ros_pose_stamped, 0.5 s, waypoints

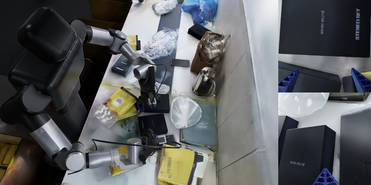R 499 -52 71, 34 66 -67, 41 -74 -53, 0. L 434 106 80, 20 -41 -89, -91 -41 -2, 85. Camera 491 -474 1159, -11 54 -84, 98 21 0
right_pose: {position: {x: 0.4988, y: -0.0521, z: 0.0707}, orientation: {x: -0.902, y: -0.141, z: -0.238, w: 0.331}}
right_gripper: {position: 0.0000}
left_pose: {position: {x: 0.4339, y: 0.1063, z: 0.0805}, orientation: {x: 0.815, y: -0.529, z: 0.202, w: 0.120}}
left_gripper: {position: 0.0851}

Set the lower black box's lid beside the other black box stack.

right_pose: {position: {x: 0.4982, y: -0.0527, z: 0.0701}, orientation: {x: -0.903, y: -0.141, z: -0.239, w: 0.328}}
left_pose: {position: {x: 0.4403, y: 0.1021, z: 0.0720}, orientation: {x: 0.801, y: -0.559, z: 0.188, w: 0.100}}
left_gripper: {position: 0.0865}
